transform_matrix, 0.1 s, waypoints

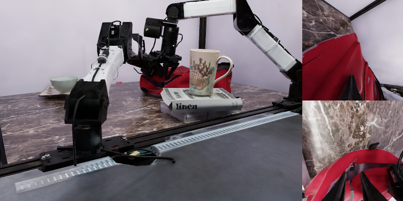R 338 -28 96, 20 3 -98, 97 12 20, 33. L 483 -116 100, 15 -93 -33, -33 -36 87, 0. Camera -552 563 269, 83 -49 -25, -51 -86 -1
right matrix: -0.126 0.973 0.196 0.338 0.992 0.122 0.032 -0.028 0.007 0.198 -0.980 0.096; gripper: 0.033
left matrix: 0.932 -0.331 0.146 0.483 0.018 -0.362 -0.932 -0.116 0.361 0.872 -0.332 0.100; gripper: 0.000

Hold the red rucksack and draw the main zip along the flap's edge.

right matrix: -0.123 0.977 0.175 0.341 0.992 0.120 0.025 -0.025 0.003 0.176 -0.984 0.073; gripper: 0.006
left matrix: 0.941 -0.304 0.146 0.481 0.016 -0.393 -0.919 -0.114 0.337 0.868 -0.365 0.088
